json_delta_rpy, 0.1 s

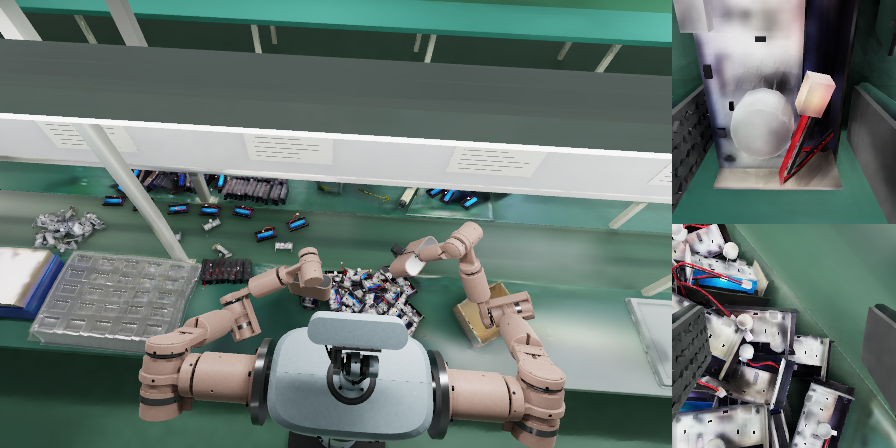R 454 -140 170, 29 39 -87, 79 -61 -1, 65. L 347 137 17, -8 2 -100, -15 -99 0, 56. Camera -125 34 1286, 54 2 -84, 7 -100 2

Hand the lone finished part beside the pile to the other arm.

{"right": {"grip": 0.78}}
